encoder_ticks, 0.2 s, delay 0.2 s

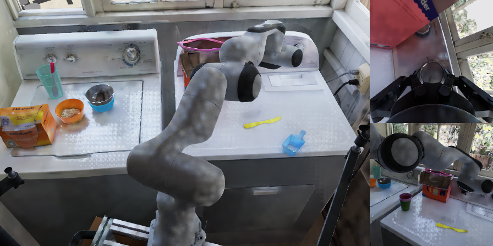R joints -9 66 -15 -55 94 125 137, 891 -115 123, 70 58 -41, 52 -3 85, 65. Camera -413 -142 959, 66 18 -73, 25 -97 -1
1951,2793,1880,1424,3121,3469,3604,65

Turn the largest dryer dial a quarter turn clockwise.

1940,2782,1907,1398,3152,3485,3656,57
